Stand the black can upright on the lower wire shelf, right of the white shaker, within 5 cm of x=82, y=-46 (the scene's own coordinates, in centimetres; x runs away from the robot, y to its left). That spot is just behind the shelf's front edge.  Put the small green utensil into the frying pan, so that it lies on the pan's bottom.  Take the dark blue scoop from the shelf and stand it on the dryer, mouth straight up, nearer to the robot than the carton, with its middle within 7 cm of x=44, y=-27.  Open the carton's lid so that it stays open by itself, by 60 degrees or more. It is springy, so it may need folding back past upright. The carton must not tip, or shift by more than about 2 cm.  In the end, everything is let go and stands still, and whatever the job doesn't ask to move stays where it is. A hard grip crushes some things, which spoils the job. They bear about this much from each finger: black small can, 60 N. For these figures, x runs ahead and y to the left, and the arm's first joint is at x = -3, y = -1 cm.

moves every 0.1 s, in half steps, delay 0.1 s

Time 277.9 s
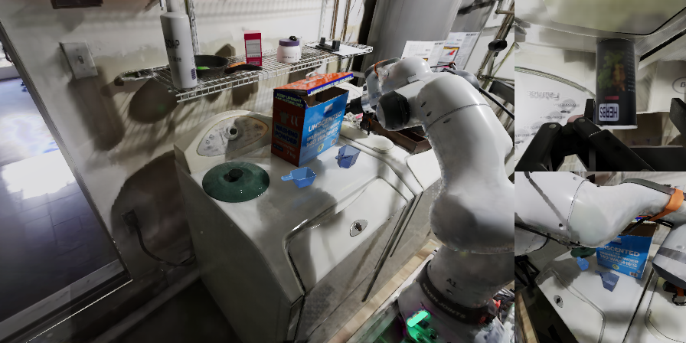C536 R589626547430549552441501420073e605558402

R492518537499506502500
R499512529499506502500
R503510524499506502500
R505510521499506502500
R505510519499506502500
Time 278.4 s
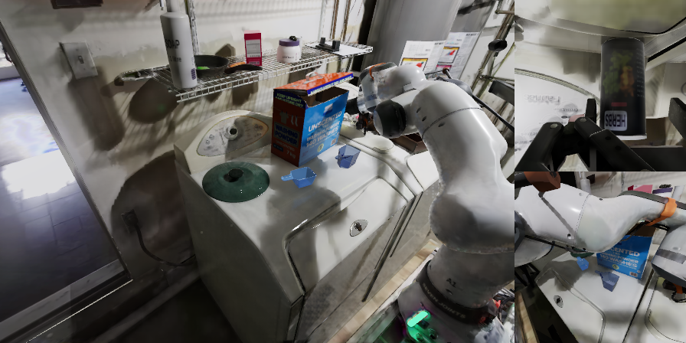C536 R588627549431549553440501420072e605563403

R502512518499506502500
R500508516
R495498515
R491486514
R492480510
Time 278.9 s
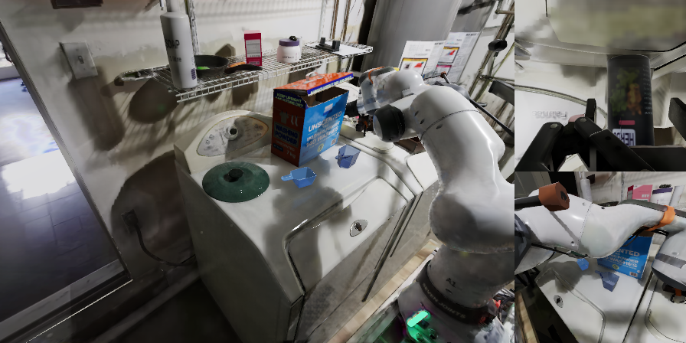C536 R589630550432550553438499422072e606566404

R495484505
R499490502
hold
R501502498
R501504496
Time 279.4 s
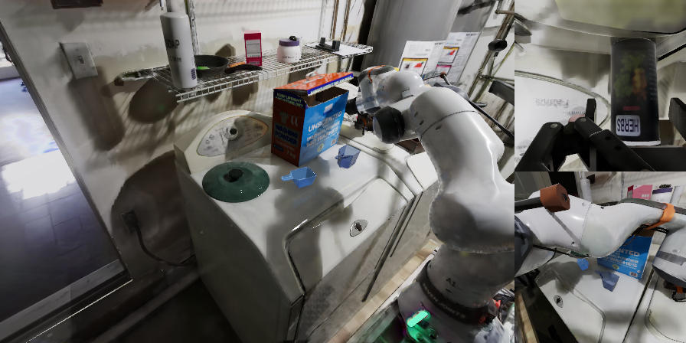C536 R588628552432549554438500421072e606567404

R501504496
R499502496
R499502496
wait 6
R498496499
R498496499
R500496498500498500460
R500496498500498500460
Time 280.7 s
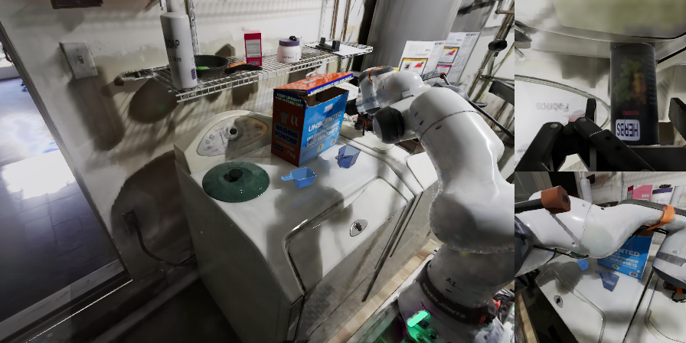C536 R588628551432549554438500422069e606567404

R500496498500498500460
R500496498500498500460
R500498498500498500460
R500500498500498500460
R500500498500498500460
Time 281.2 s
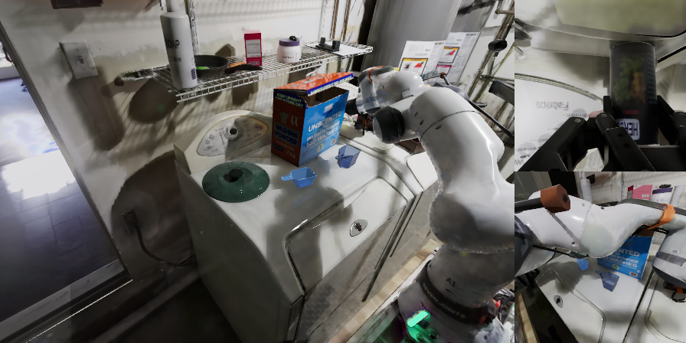C536 R588628551431549554438500422043e606567404

R500500498500498500460
hold
hold
hold
hold
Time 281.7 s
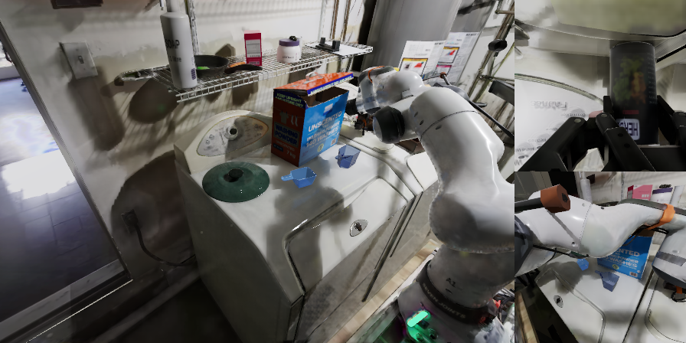C536 R588628551431549554439500421043e606565404

R506484499
R507468496
R511430493
R512398489500502500490
R513364487498508500490
R512342481496514501490
R507330478494520501490
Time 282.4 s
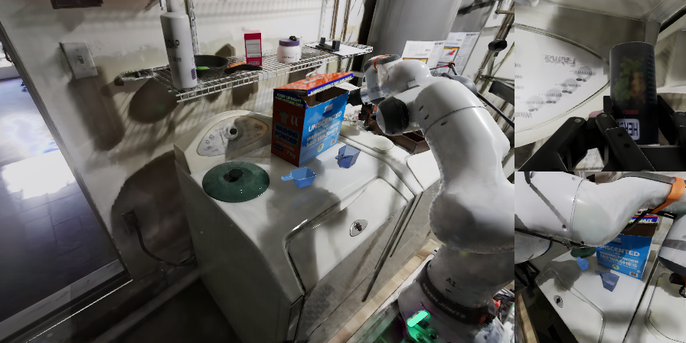C536 R591609552431546556438503422043e606556401

R502326475492526502490
R503326477492530500490
R505328476492532500490
R507330478492534500490
R510332481494534501490
